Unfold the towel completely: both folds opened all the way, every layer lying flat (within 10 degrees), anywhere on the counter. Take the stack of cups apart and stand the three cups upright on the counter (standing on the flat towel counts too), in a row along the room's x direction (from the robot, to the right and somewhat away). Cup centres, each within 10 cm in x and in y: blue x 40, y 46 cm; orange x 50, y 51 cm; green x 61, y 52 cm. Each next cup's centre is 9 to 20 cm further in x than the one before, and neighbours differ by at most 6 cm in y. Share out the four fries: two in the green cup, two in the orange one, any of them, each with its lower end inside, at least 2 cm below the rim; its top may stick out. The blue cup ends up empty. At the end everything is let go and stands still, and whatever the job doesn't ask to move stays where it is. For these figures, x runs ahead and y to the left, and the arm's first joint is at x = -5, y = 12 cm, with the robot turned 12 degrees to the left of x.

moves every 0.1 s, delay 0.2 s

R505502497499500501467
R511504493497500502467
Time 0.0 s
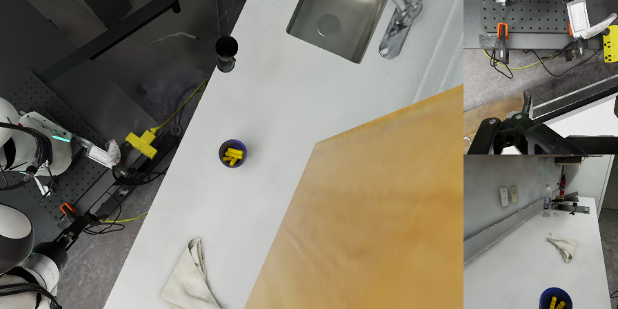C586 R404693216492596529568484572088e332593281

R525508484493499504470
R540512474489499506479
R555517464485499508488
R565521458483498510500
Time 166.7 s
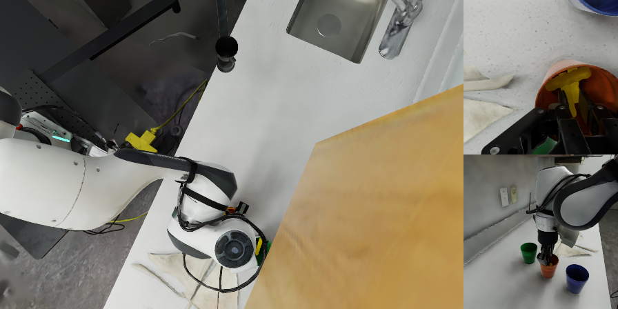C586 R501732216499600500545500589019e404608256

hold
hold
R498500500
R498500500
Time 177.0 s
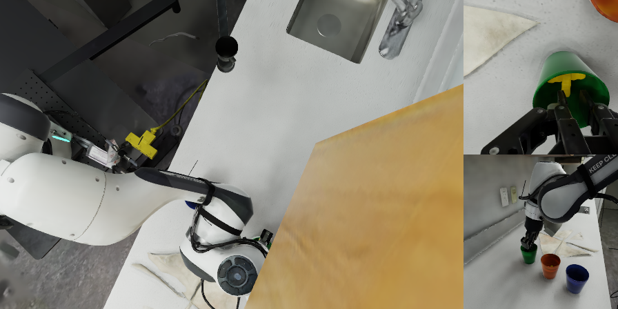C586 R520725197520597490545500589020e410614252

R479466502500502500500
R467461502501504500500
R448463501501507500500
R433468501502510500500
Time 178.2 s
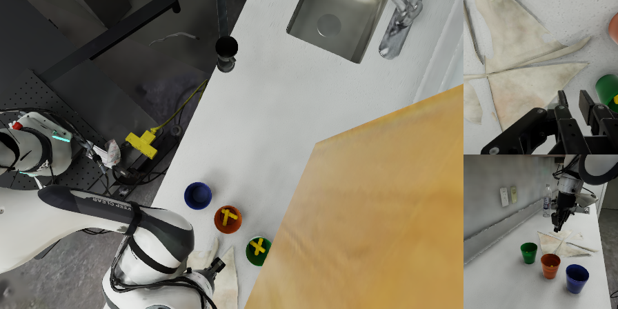C586 R481704185512599495572495570020e382595252

R445484488504517505500
R458489493503513504500
R473494500501509503500
R483498503500506502500
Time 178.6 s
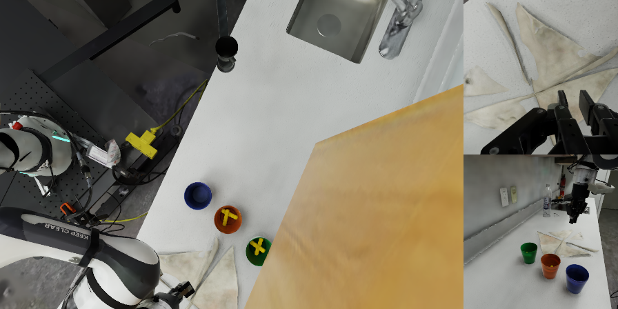C586 R464698178506600499583495556020e373593251

R489500505499504502500
R490501505499503501500
R491500504498502501500
R491500504
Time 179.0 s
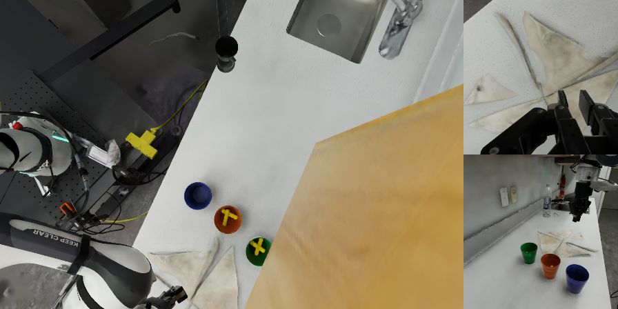C586 R462697178505600500585496553020e371592251

R493499504
R496499504
R499499503
hold
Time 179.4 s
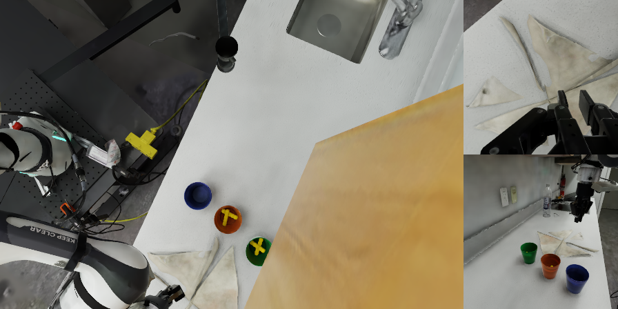C586 R459698178504600499585498552020e370592252

R502500498
R503501496
R503501496
R502502497
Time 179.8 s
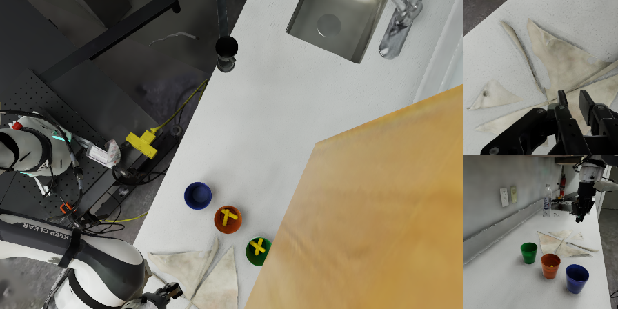C586 R459697179505600498585497552020e368591252

R501502497
R501502498
R501502498
R501501498
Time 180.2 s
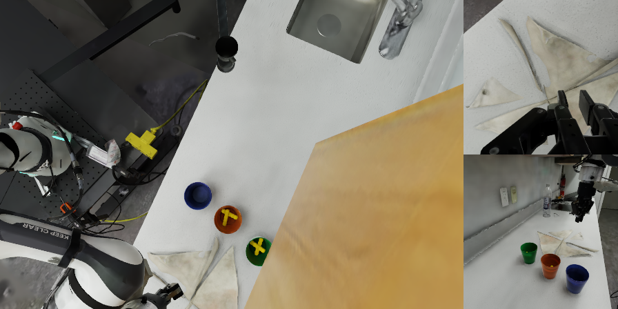C586 R459697179505600498585497552020e368591252

R501501498
R501501498500500501540
R501501499500500501540
R501500499500500500540
R502499499500500500540
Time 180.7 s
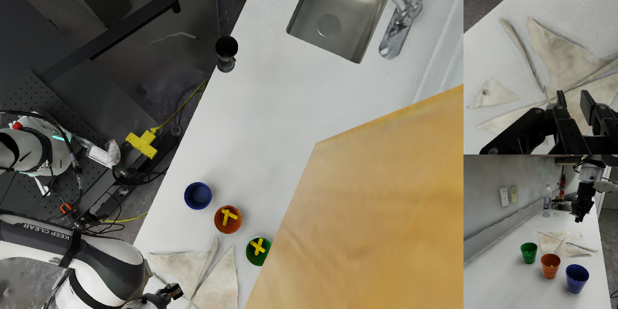C586 R459698179505600498586497552032e368591252

R502499499500500500540
R501498499500500500539
R501499499500500500531
R500499500501500500523
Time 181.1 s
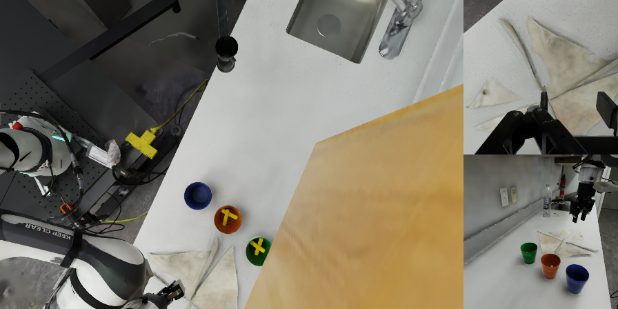C586 R460698179505600498586497552065e368592252

R500500500501500500514
R500500500501500500506
hold
hold
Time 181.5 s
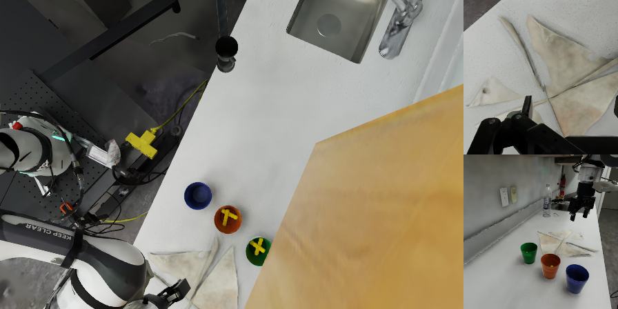C586 R460697178505600497586497552088e369592252

hold
R499500502
R499500502
hold
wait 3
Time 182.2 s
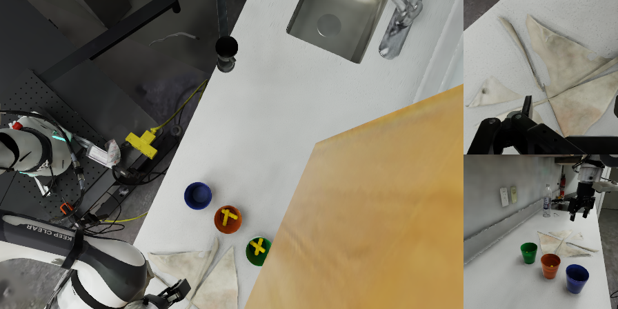C586 R460697178505600498586497552088e369592252

hold
hold
hold
hold
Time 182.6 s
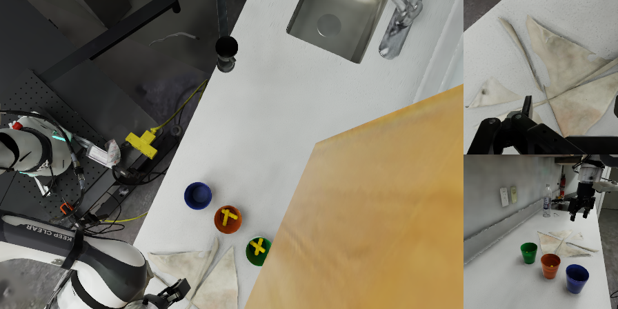C586 R460698179505600498585497552088e369592252

hold
hold
hold
hold
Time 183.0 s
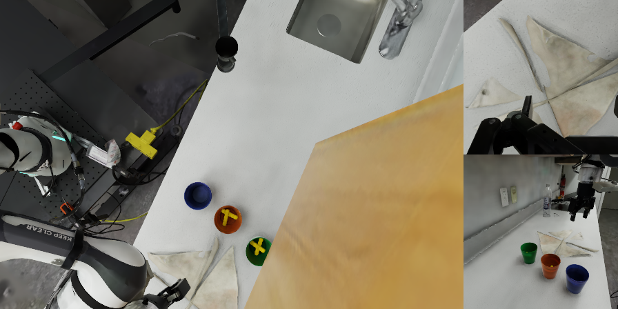C586 R460698179505600498585497552088e369592252

hold
hold
hold
hold
